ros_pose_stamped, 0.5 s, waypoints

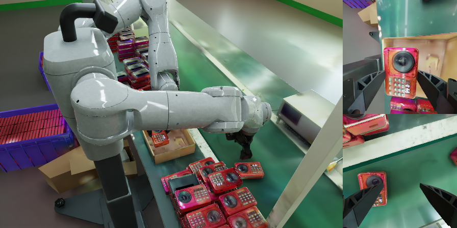R 533 -119 69, 5 14 -99, 30 94 14, 89. L 217 73 100, -15 0 -99, 99 0 -15, 73. Camera -1 -632 878, 28 69 -67, 93 -37 0
right_pose: {position: {x: 0.5334, y: -0.1188, z: 0.0694}, orientation: {x: 0.152, y: 0.986, z: 0.071, w: 0.013}}
right_gripper: {position: 0.0894}
left_pose: {position: {x: 0.2170, y: 0.0733, z: 0.0998}, orientation: {x: -0.705, y: -0.706, z: 0.051, w: 0.053}}
left_gripper: {position: 0.0731}

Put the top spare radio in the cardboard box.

right_gripper: {position: 0.0893}
left_pose: {position: {x: 0.2156, y: 0.0729, z: 0.0786}, orientation: {x: -0.706, y: -0.705, z: 0.052, w: 0.053}}
left_gripper: {position: 0.0326}
